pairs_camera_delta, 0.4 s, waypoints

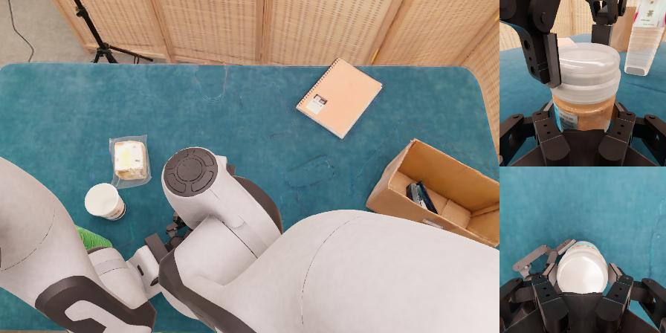R -75 124 736, -1 36 93, 100 4 -1, 67. L -76 154 796, 77 -38 50, 58 76 -31, 67. Camera 823, 0 -38 -93

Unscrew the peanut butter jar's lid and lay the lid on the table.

R: position x=+3 y=+0 z=-19 rotation rx=-0.9 ry=-1.4 rz=-4.4 grip=-40 | L: position x=+2 y=+3 z=+4 rotation rx=-0.9 ry=-0.6 rz=+0.5 grip=-40
